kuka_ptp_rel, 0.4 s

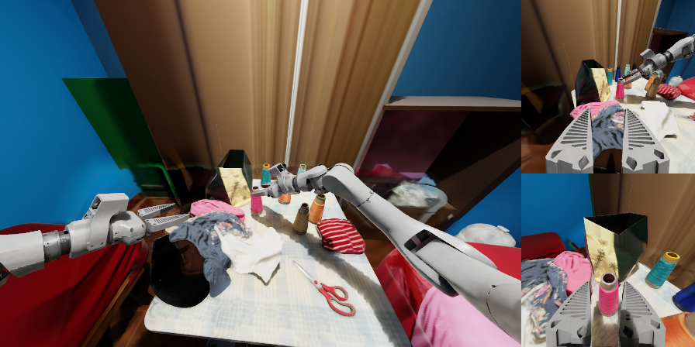R joints -20 -37 -34 -112 44 -57 11, 620 27 170, 52 62 -58, 76 -65 0, 75. L joints 91 26 -55 -143 -30 47 -57, 403 313 259, 73 -50 -46, -57 -82 0, 76. Base. Camera 45 26 658, 83 -1 -56, -2 -100 0

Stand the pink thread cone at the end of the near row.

R: PTP_REL {A1 3.04, A2 4.76, A3 -5.01, A4 8.55, A5 -3.76, A6 4.29, A7 0.92}
R: GRIP(61.4)
L: GRIP(77.3)
